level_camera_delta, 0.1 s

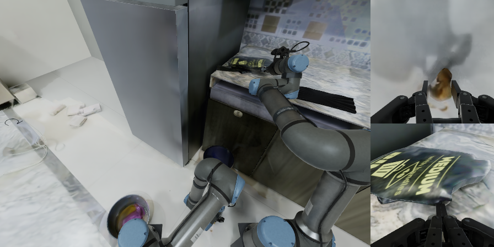R 487 493 928, 0 55 84, 100 0 0, 1. L 189 1368 329, 0 100 -1, 90 0 -44, 37. Camera 1410, -1 72 70, 100 2 0

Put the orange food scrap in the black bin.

R518503524499489500515 L501469501500500500464
